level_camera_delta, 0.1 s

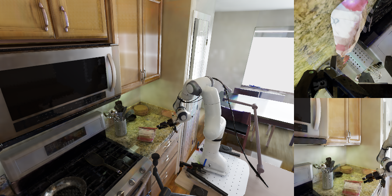R 107 866 1320, -91 40 -3, -28 -68 -68, 80. Camera 985, 0 38 92, 100 0 0

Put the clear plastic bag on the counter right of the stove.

R505492494499500499501
